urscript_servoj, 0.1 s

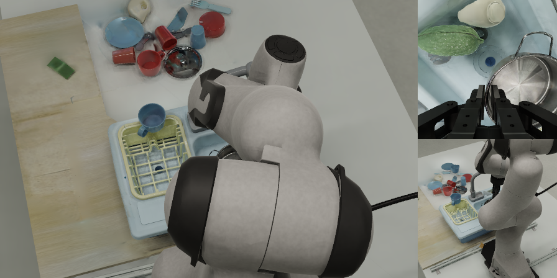R joints -12 -19 -15 -165 5 142 51, 310 -123 143, 0 15 -99, -81 57 8, 8. Camera -243 109 1294, 45 -12 -88, -26 -96 0
servoj([-0.2048, -0.3333, -0.2590, -2.8723, 0.0926, 2.4859, 0.8821])
rq_move(232)

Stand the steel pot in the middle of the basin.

servoj([-0.2053, -0.2444, -0.2619, -2.8536, 0.1101, 2.5426, 0.9080])
rq_move(255)
